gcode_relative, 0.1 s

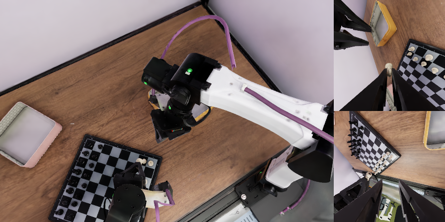R 264 -80 179, -18 43 -89, -18 -90 -40, 32. L 232 23 170, 58 -47 -66, -58 33 -74, 9. Camera 152 -9 750, 29 -19 -94, -52 -86 2

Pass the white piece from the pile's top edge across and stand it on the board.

T1 G91 G1 X0.9 Y-5.4 Z0.9 A-0.3 B-3.0 C2.6 S33.7
T2 G91 G1 X0.0 Y-1.7 Z-3.1 A1.1 B2.9 C2.4 S1.7
